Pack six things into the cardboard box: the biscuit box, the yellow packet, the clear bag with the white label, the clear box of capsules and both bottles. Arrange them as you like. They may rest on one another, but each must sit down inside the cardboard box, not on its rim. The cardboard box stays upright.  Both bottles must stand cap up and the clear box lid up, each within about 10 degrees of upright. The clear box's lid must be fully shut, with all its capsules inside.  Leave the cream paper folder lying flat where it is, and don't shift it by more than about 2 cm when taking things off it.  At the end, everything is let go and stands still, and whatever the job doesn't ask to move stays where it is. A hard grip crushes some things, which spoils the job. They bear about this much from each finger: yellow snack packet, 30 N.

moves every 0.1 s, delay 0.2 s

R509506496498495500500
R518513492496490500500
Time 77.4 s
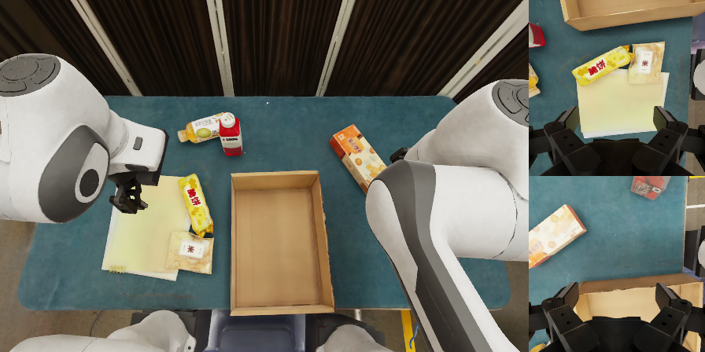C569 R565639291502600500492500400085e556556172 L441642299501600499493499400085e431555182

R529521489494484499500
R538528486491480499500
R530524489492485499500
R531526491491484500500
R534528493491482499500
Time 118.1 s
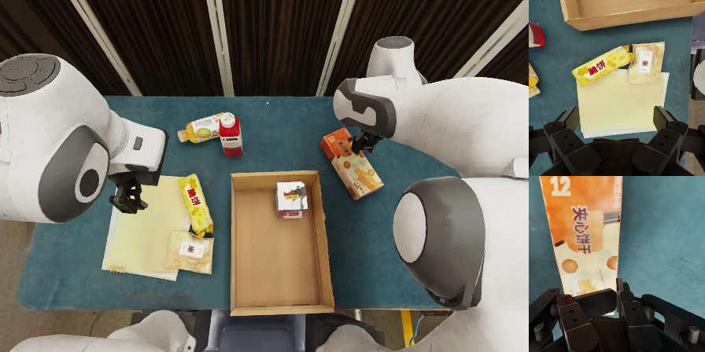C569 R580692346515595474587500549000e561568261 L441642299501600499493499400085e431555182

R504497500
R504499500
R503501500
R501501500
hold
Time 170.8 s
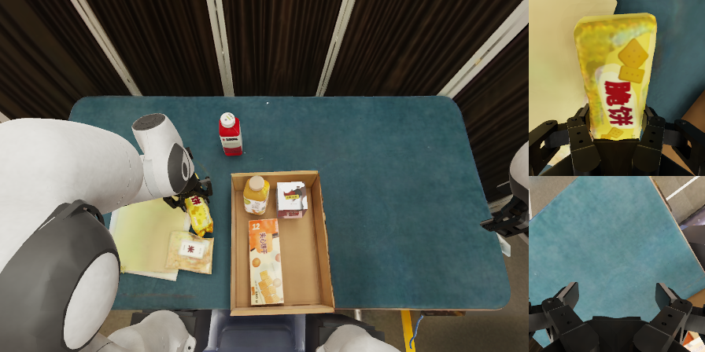C569 R616639287500600499441499419085e549550191 L450709306511595472593500537053e444556250

L499449497
L499446495
L499456492
L499469490
L498480489
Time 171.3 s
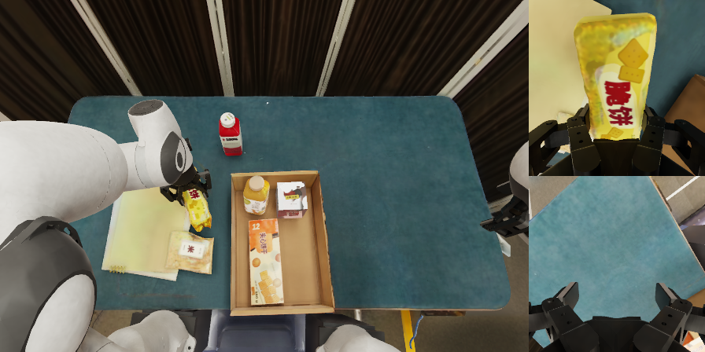C569 R616639287500600499441499419085e549550191 L450698308511595471593500536053e441554246

L496487488
L496489487
L496489487
L498489489
L500488493
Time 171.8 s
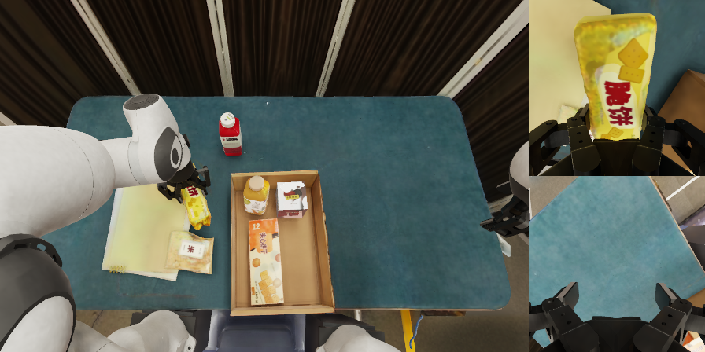C569 R616639287500600499441499419085e549550191 L449696307510595470593502536053e439552242

L502489498
L503492500
L503496502
L502500502
L500503502
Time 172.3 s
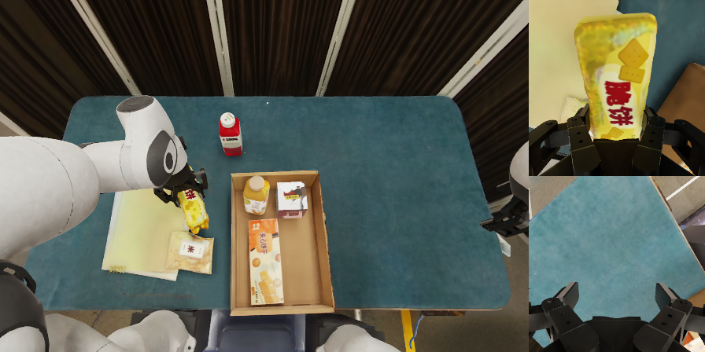C569 R616639287500600499441499419085e549550191 L449692305511595472593500537053e437551238

L499504502
L499504502
L499504502
L499504502
L499504502
L499504502
L499504502
L499503502
L499502503
L500500504
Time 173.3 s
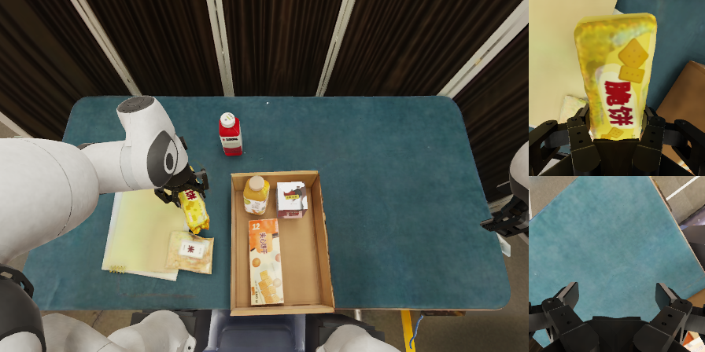C569 R616639287500600499441499419085e549550191 L450693305511595471593501537053e436551238

L500500505
L500499504
L500500503
hold
hold
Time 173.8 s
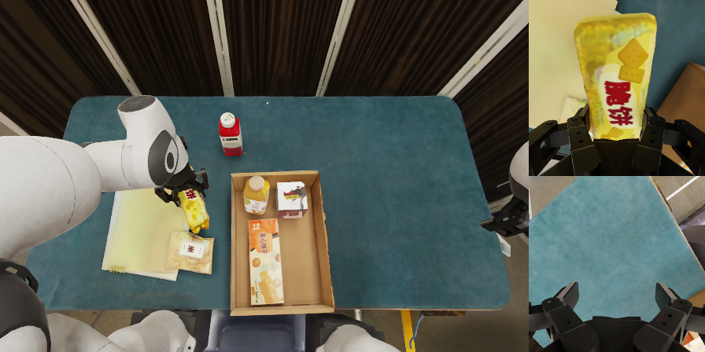C569 R616639287500600499441499419085e549550191 L450693306510595471593501537053e437551238

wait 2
L503488497500501500500
L506476495500503500500
L518459486500505500500
L530444477500506499500
L543436468501506498500
L550435462502507498500
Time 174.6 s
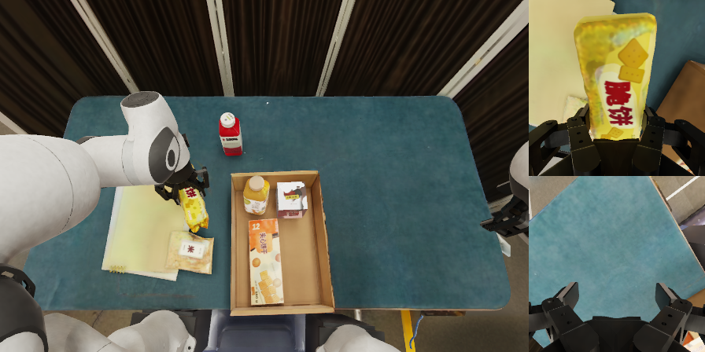C569 R616639287500600499441499419085e549550191 L452688305508595470595503532053e436550234

L546444461502506498500
L540456460502506499500
L533465461501505500500
L520477469501503500500
L519479468501503500500
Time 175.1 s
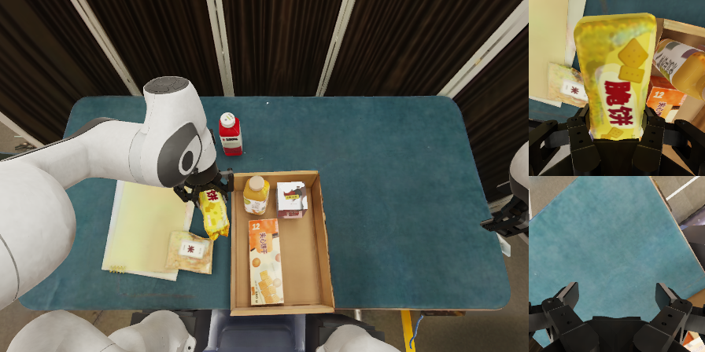C569 R616639287500600499441499419085e549550191 L471670296506595470597501524053e430548220

L521478466500503499500
L526475462500503499500
L521478467
L523479463500502498500
L524479460500502498500
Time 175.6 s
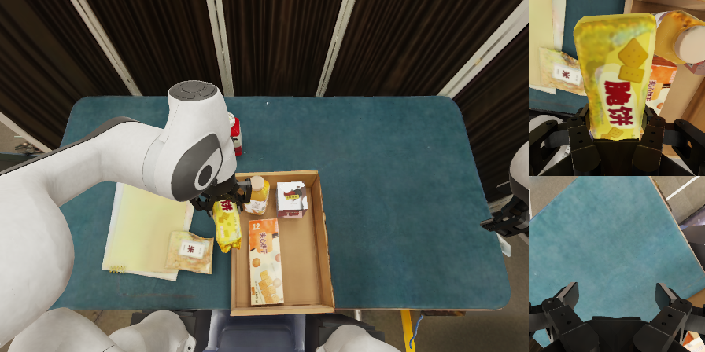C569 R616639287500600499441499419085e549550191 L480664289503595470598503518053e428548214

L527479455500503498500
L520483461
L521488460500502497500
L521493458499502497500
L524497454499502498500
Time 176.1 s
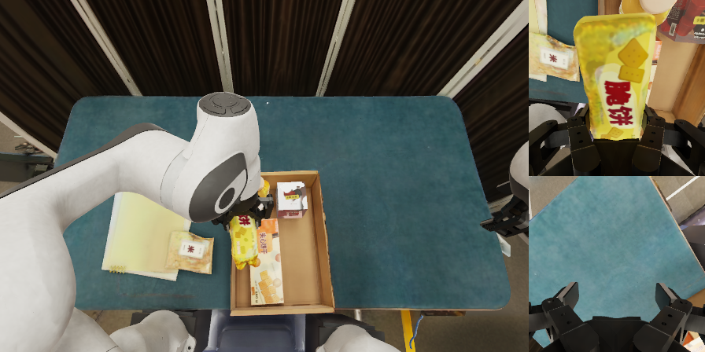C569 R616639287500600499441499419085e549550191 L490659280501596471599503512053e427548210

L517497462
L514509468500501498500
L512521473501502497500
L512532475500502497500
L509541479500502498500
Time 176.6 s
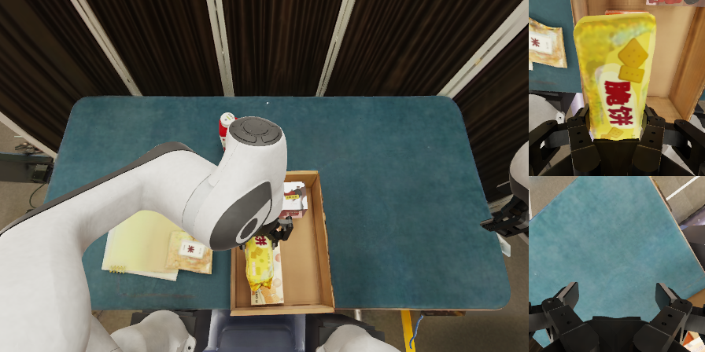C569 R616639287500600499441499419085e549550191 L498662269500595470600502507053e427548209

L506548484499502499500
L503548490499502499500
L501548493498502499500
L501544495
L501538495
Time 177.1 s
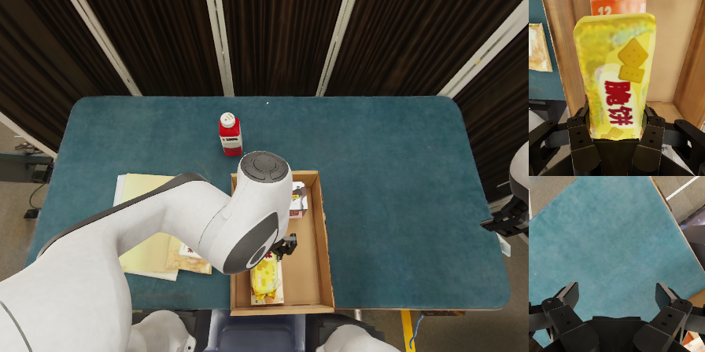C569 R616639287500600499441499419085e549550191 L501677265500596471600502505053e433548214

L501531495
L501525494
L501520494
L501516494
L501513494
